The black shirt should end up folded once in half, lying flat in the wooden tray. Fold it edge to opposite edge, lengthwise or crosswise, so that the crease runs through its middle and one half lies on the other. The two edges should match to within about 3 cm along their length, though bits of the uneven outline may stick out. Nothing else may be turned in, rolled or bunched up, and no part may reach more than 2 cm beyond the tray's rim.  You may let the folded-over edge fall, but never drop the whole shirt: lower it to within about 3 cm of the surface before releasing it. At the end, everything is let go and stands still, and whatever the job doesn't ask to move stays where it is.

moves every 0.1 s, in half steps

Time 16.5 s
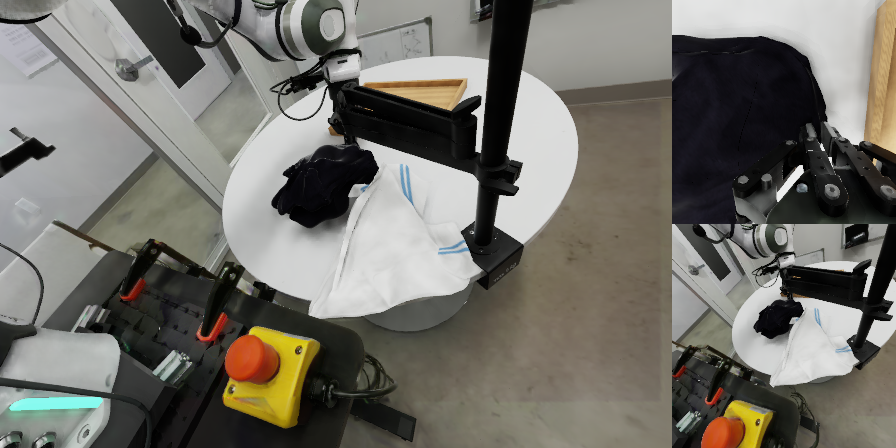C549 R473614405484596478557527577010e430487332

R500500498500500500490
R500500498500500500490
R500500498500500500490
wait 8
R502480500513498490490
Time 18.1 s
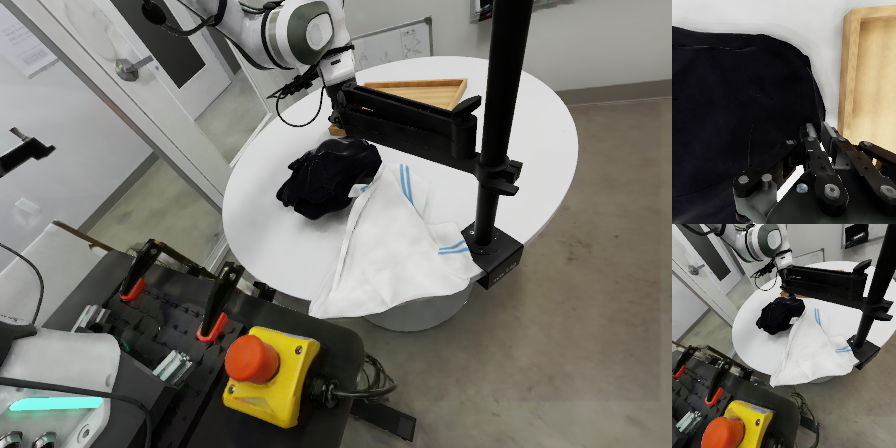C549 R477609410498600498558503581010e429473331

R493386493541494471490
R501378496540496469490
R508374499540498469490
R524374511539502471490
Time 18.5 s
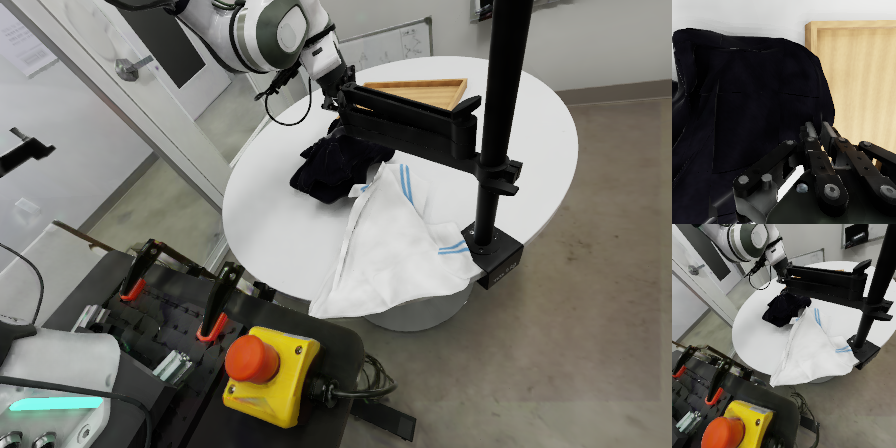C549 R479596412512598518556479580010e426458328

R535378524537504471490
R542400543533504474490
R542422559529502476490
R530448559524502483490
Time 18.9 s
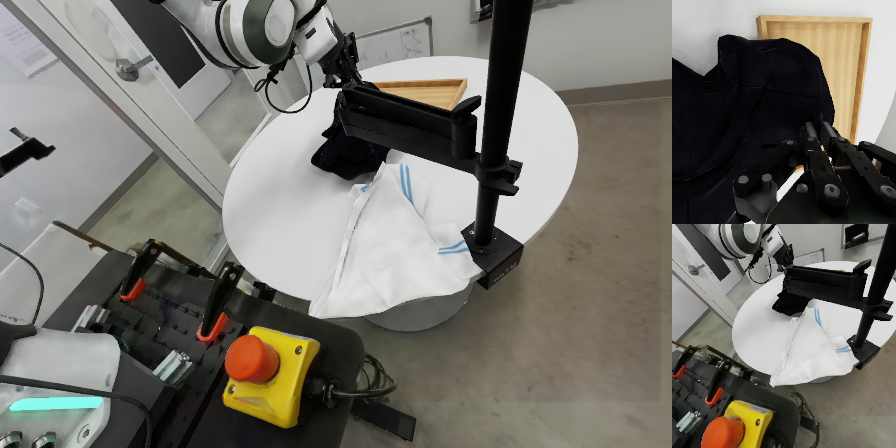C549 R487582416525591534554458573010e424452326

R532468573520500485490
R540482588520500485490
R537490582517500488490
R542500589518498486490
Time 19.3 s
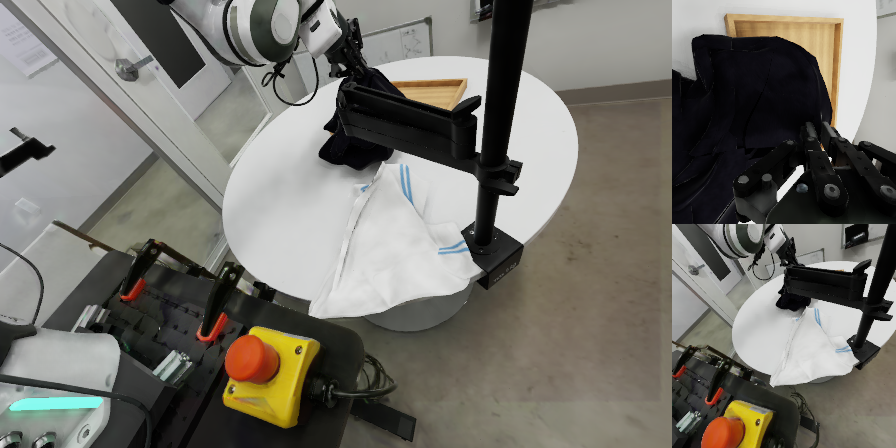C549 R492578424531586541552449569010e425456328

R545506597522496483490
R550506606526496481490
R553508610526496481490
R555502610530494480490
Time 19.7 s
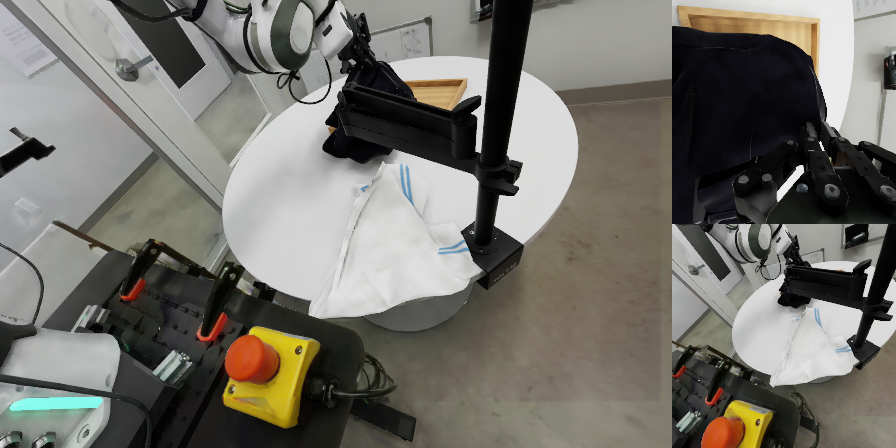C549 R498579434536580548547440564010e426466331

R557496612533494478490
R557490612535494475490
R557486612537494475490
R552488608537492475490
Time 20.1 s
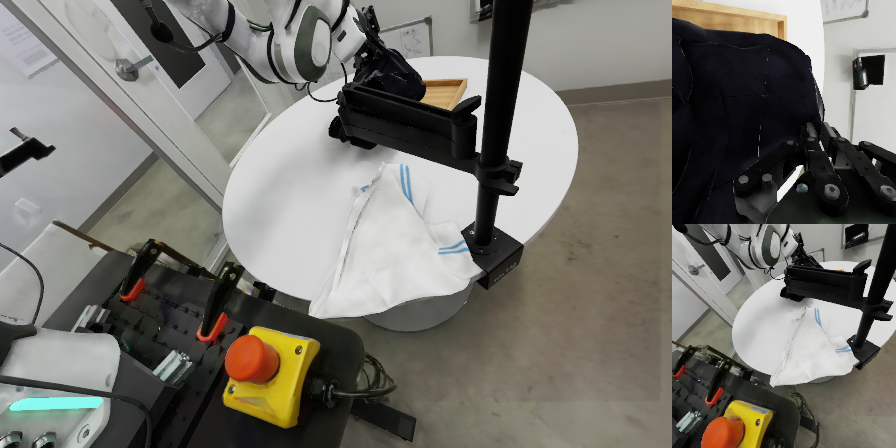C549 R506579446543569558540428556010e428481332

R547488599535492477490
R537490580530494482491
R526500563526494485491
R517506550523494487491
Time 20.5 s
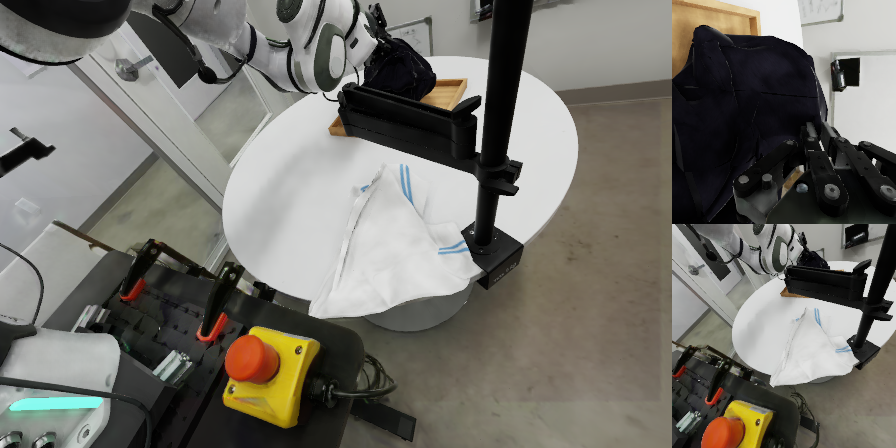C549 R511580454546560566534420549010e430498331

R511510541519494488491
R506506531515496490491
R501504524511496493491
R496502519507498495491
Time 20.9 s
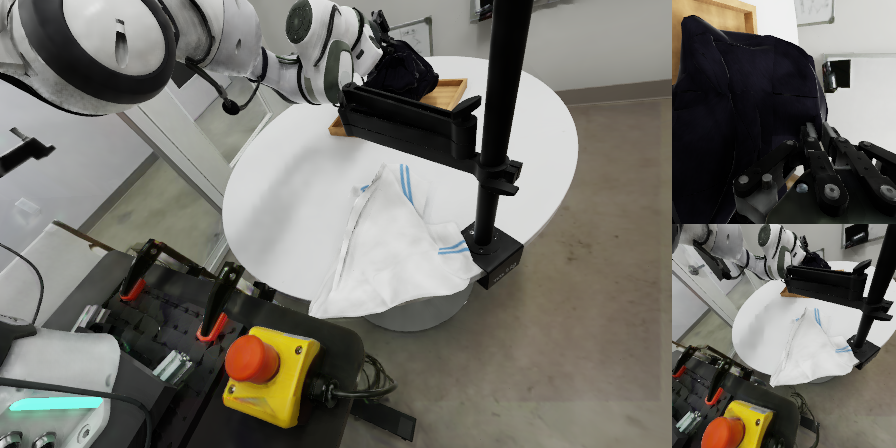C549 R512584456548555569530416546010e429511329

R494502515508498499491
R492504513506498499491
R489506511
R491506509
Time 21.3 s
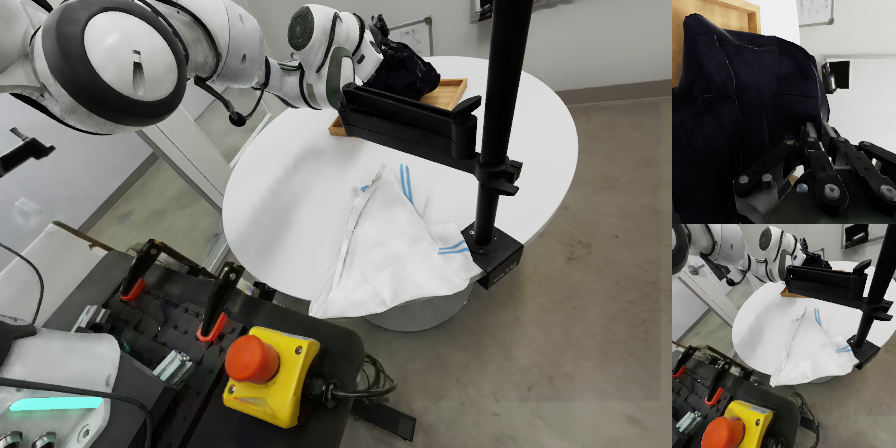C549 R512585456548554569529416546010e429516327

R495500509
R495496511
R495492511
R495490511
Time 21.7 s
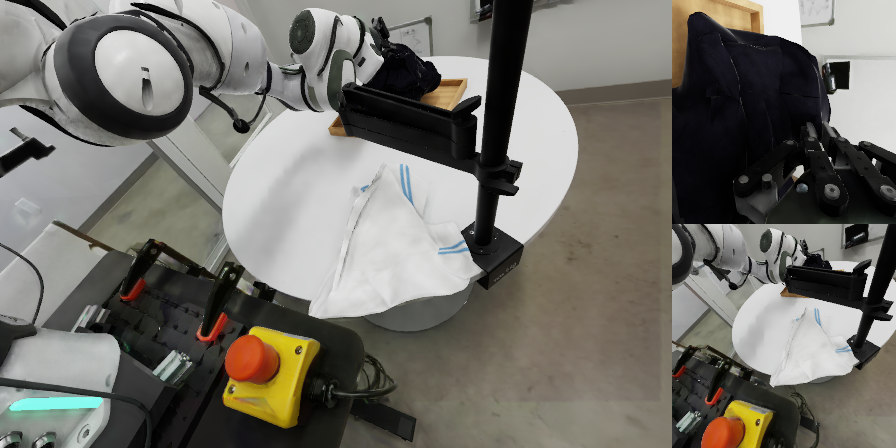C549 R512586456547554570529416546010e428519326

R495490509
R495490509
R497488508e501512494
R499486508
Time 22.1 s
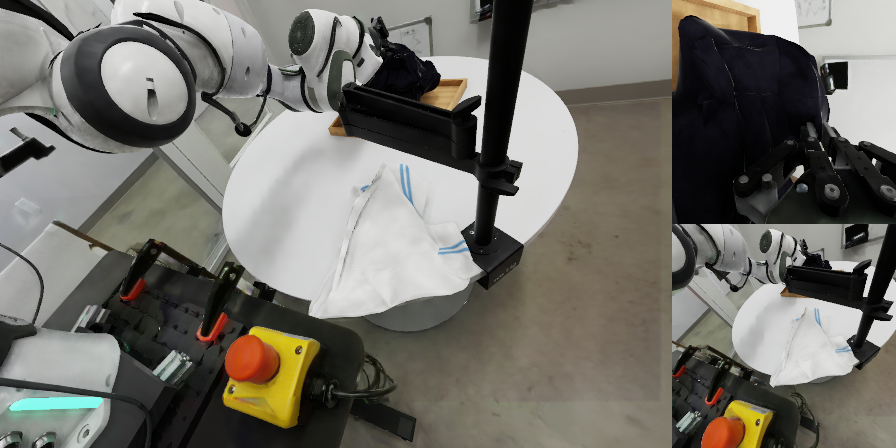C549 R511585457547553570529415544010e428521325

R499494504
hold
R499508496
R500506498
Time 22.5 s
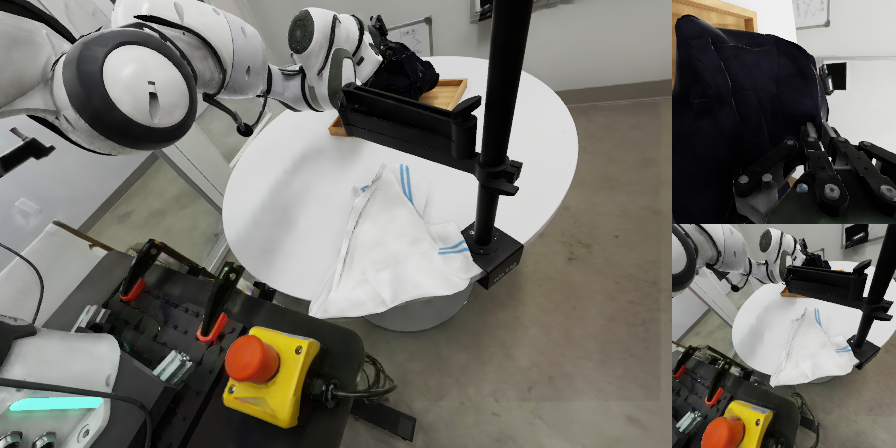C549 R511585457547553571529415544010e428521324

hold
hold
R500506498
R498510496
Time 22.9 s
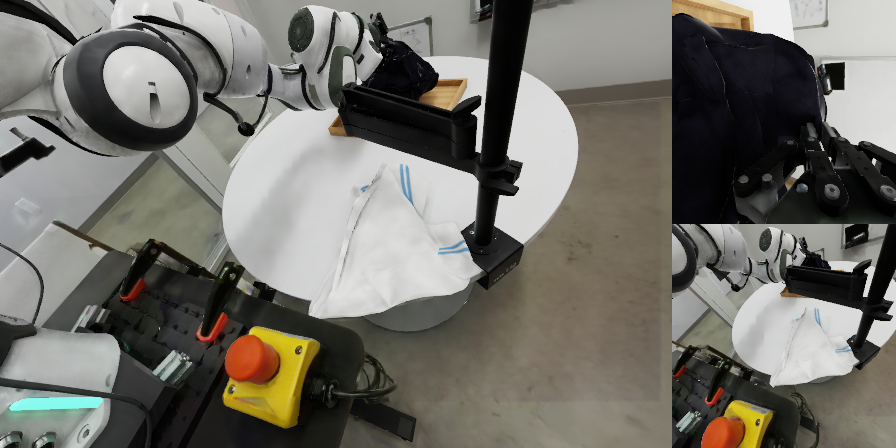C549 R511584458547552571529415543010e428522324

R498510496
R500506498
R500496502
R502488504
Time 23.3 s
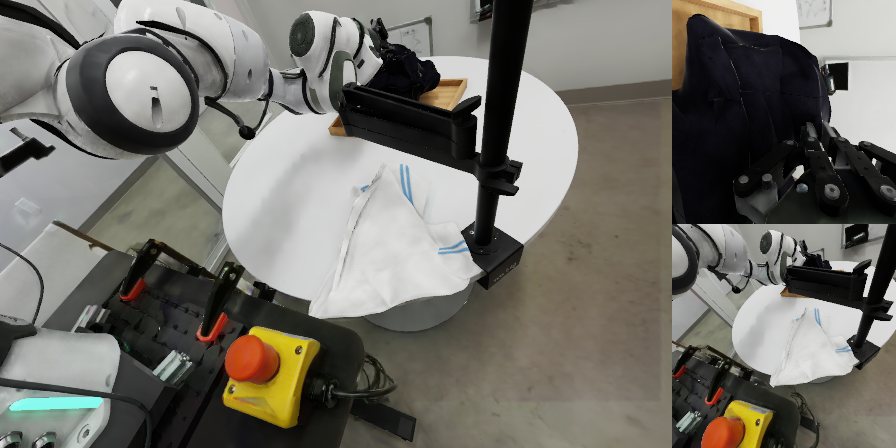C549 R511587457547553570529415544010e428522324

R502488504
R502488504
R502488504
R502488504
R502490504
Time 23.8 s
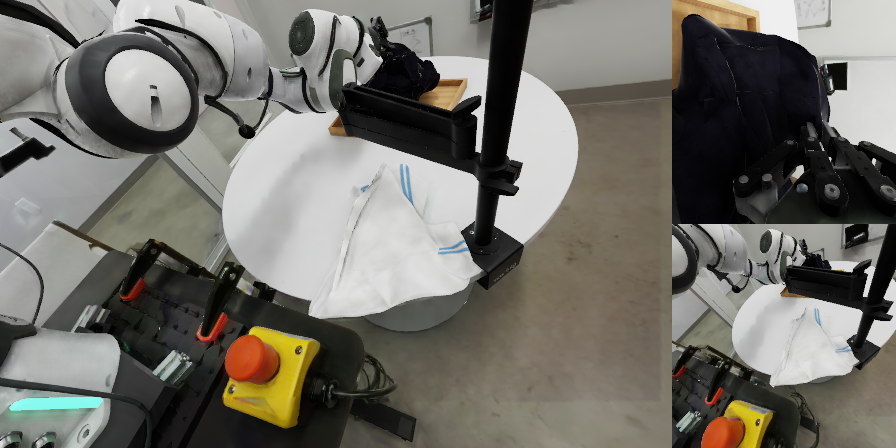C549 R511586457547553571529415544009e428522324

R502494502
hold
hold
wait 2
R505484507496500502491
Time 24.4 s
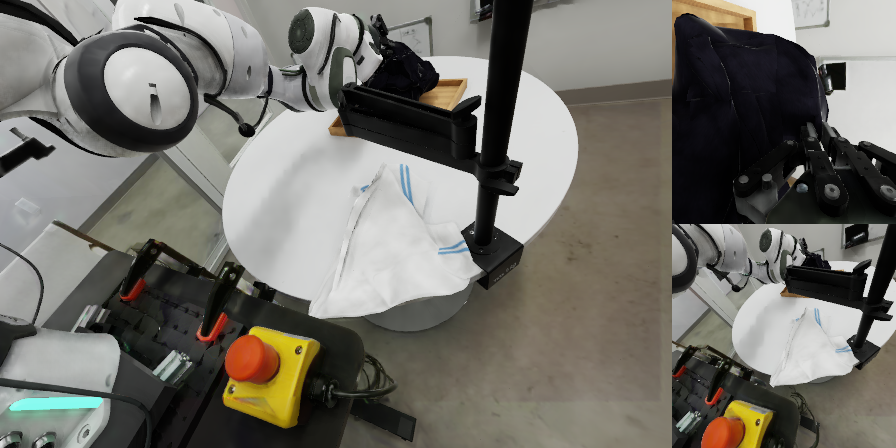C549 R511585458547552571529415544009e428522324

R510464515495500505491
R513446523491500507491
R516438528487500510491
R511456521489500507491
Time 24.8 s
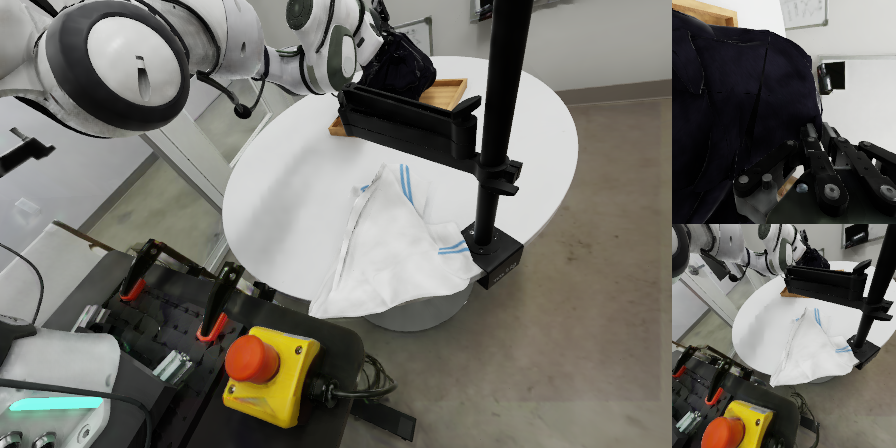C549 R514577461547555569531416545009e430516326

R504478512491500505491
R498500502494500503491
R494514499
R494514499
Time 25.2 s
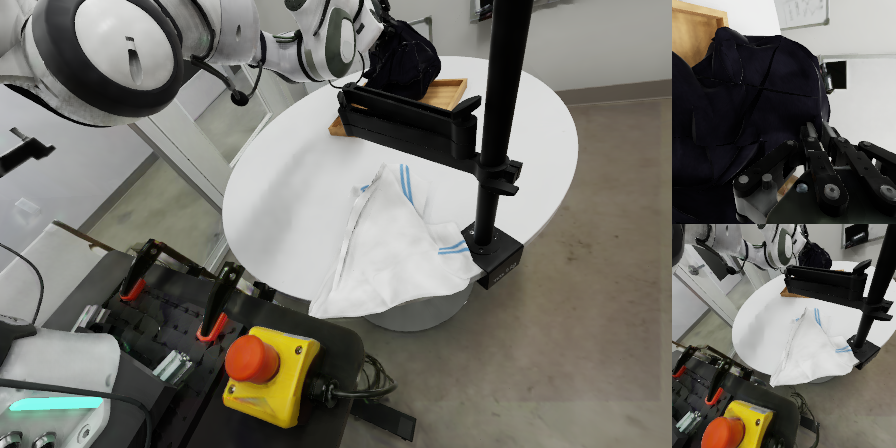C549 R514575461546557568532418547009e430513327

R494510501
R494506503
R494502503e498498502
R496500502e498498502
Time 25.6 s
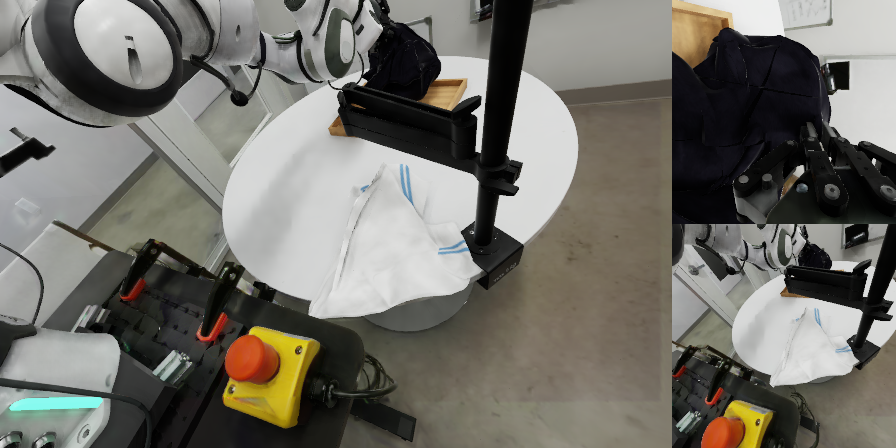C549 R514576462546558568532418548009e430513327

hold
hold
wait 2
R495504491513502492491
R492510483526504483491
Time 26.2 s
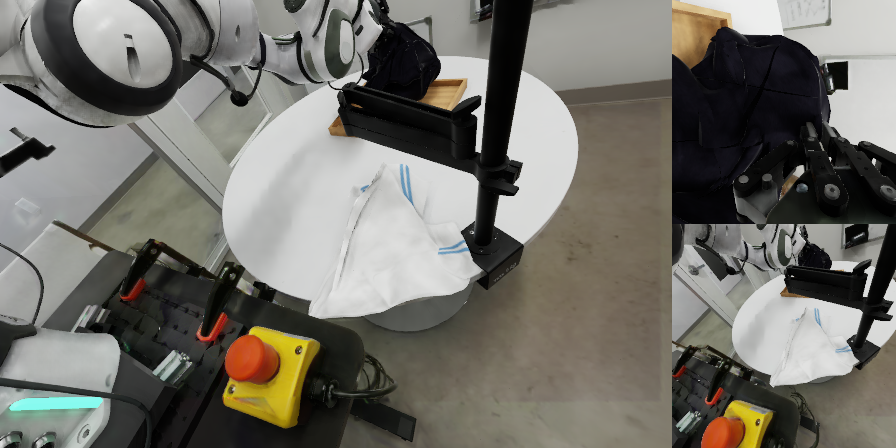C549 R514575461547556569531417546009e430514327

R487526477524502483491e490554483
R481538476519502488491
R481538480513500494491
R488520487510500497491
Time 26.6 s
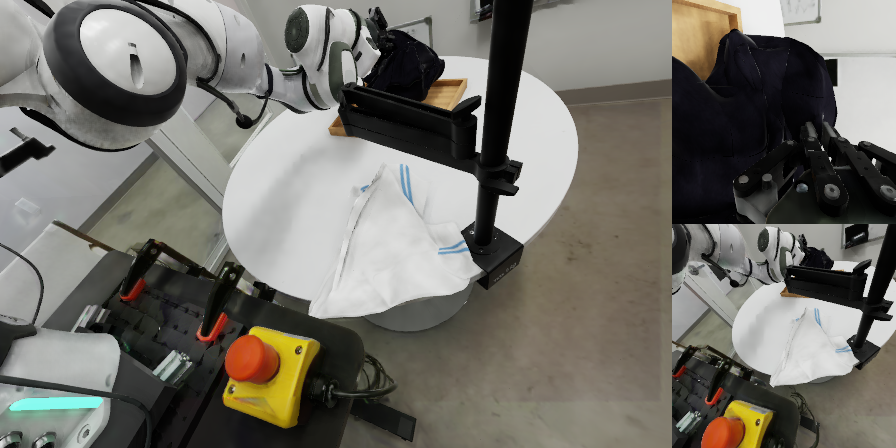C549 R512581458550549571527413541009e428519326

R493510493506500499491
R498506496
R497510494504500501491
R495514493
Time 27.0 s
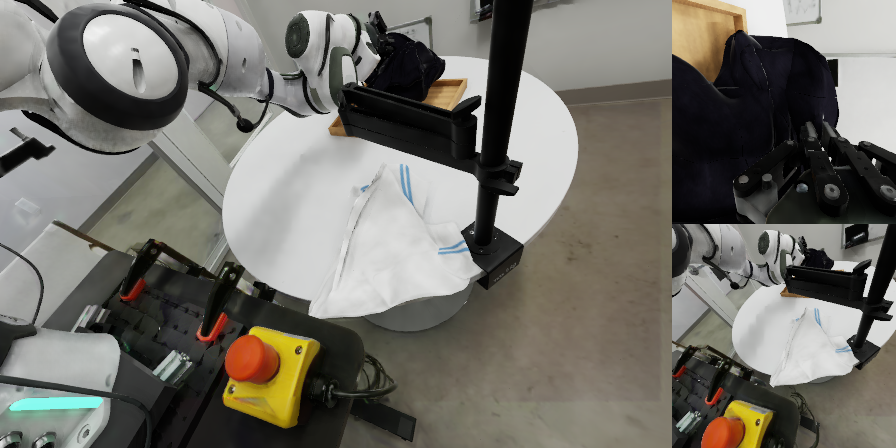C549 R511583458550549571527413540009e428519326

R495520493500500502491
R495520493
R495516495
R497512494
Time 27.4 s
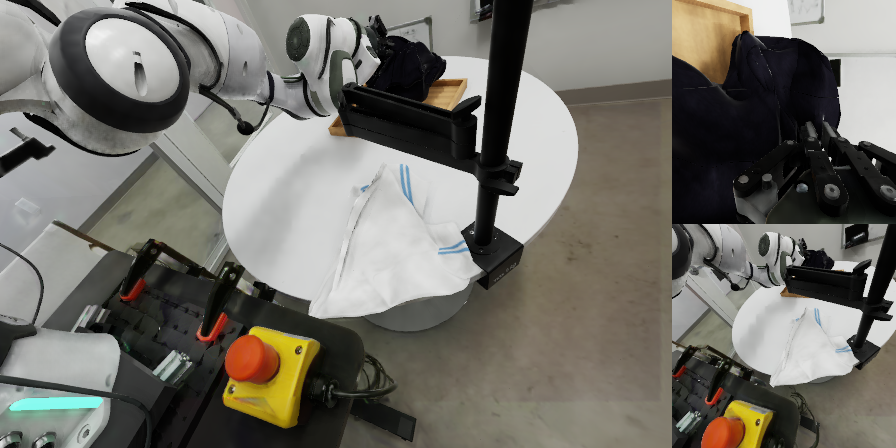C549 R511584457550549571528413541009e428520325

R498510496
R498508496
R498508496
R498506496
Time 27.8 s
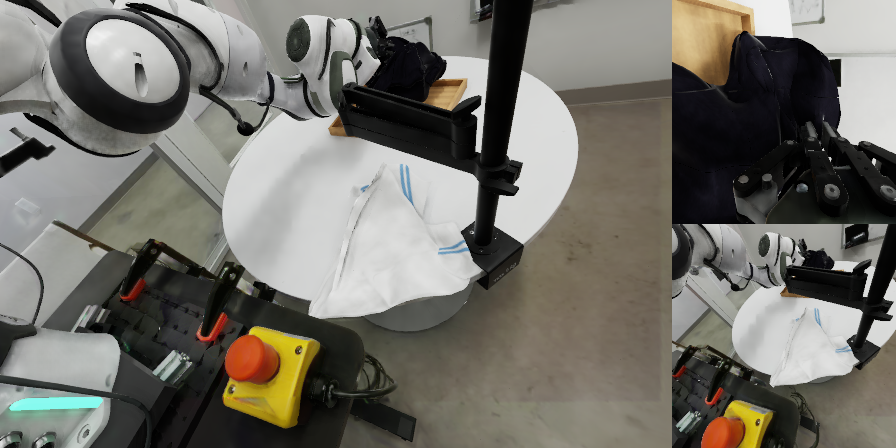C549 R511585457550550571528413541009e428520325

R498506498
hold
hold
hold
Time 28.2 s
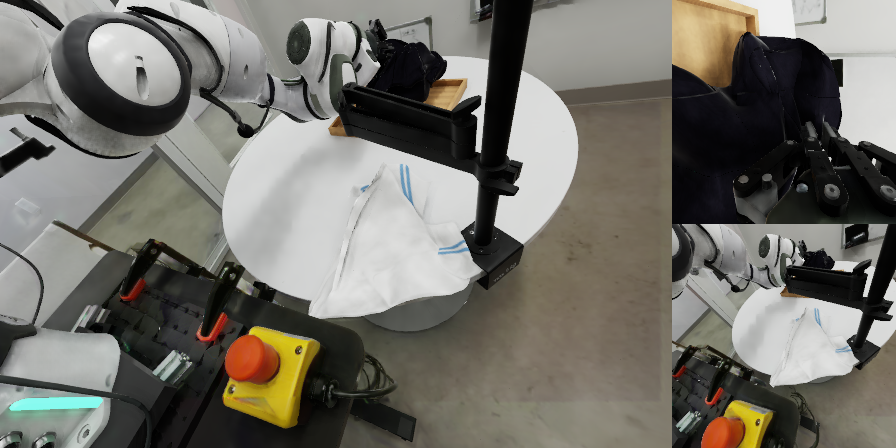C549 R510586456550550571528413541009e428521325

R502494502
R502494500
hold
hold
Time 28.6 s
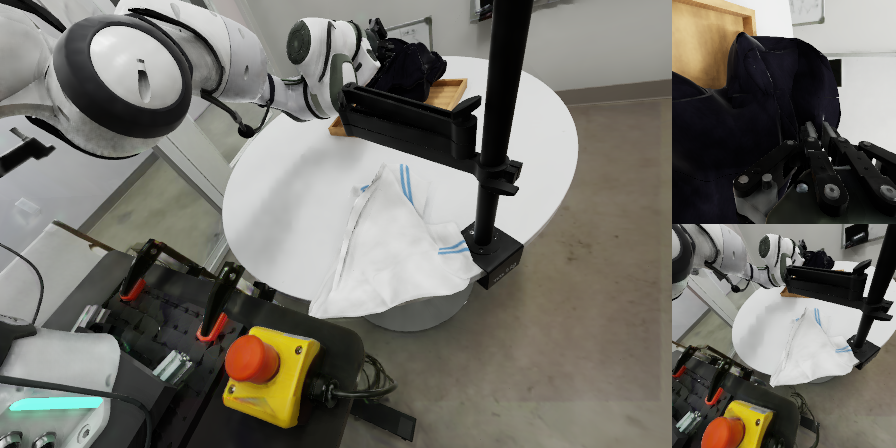C549 R511585457550549571528413540009e428521325

hold
hold
hold
hold
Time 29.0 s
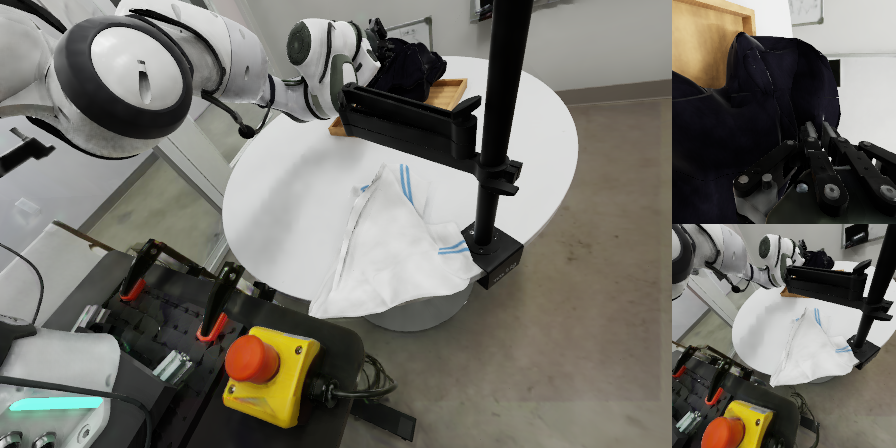C549 R511585457550549572528413540009e428520325

R487502477495500505491
R472502455489500507491
R459508435481502512491e498306561
R443508421474502515491e492286562
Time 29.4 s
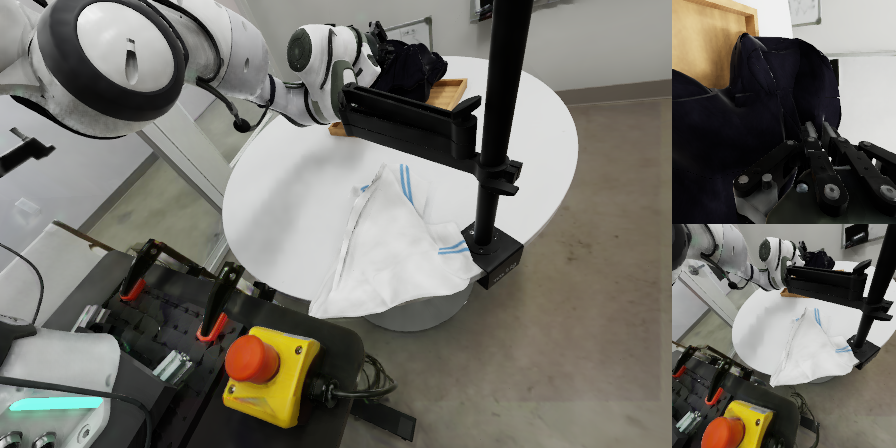C549 R510584455550547573528412538009e429513328

R432520408468506518491e483290555
R422566381459510525491
R427604372459508523491
R440610377462508517491
